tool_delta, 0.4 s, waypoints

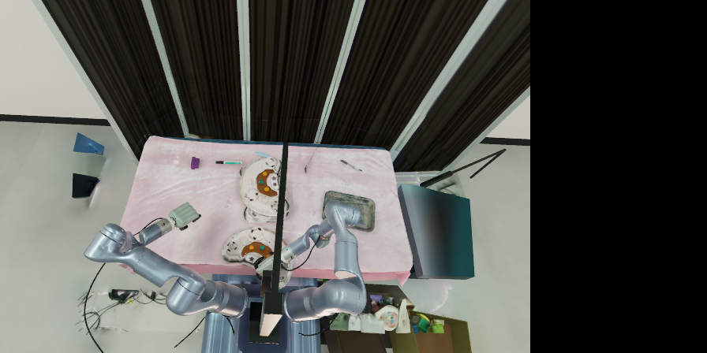R 29 1331 342, -7 92 38, -55 28 -79, 97, tips -27 67 139, -35 154 139, -40 79 98, -50 82 79, -68 78 74. L -294 1228 484, 0 100 0, 74 0 68, 26, tips -10 92 115, 6 118 140, 15 78 86, 28 81 72, 46 79 68. Camera 1382, 2 86 51, 100 -3 0

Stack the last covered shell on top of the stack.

R501501504500500501479t501507497i499493501 L500500500500499501504t500501499i500499500m500500500r500500500
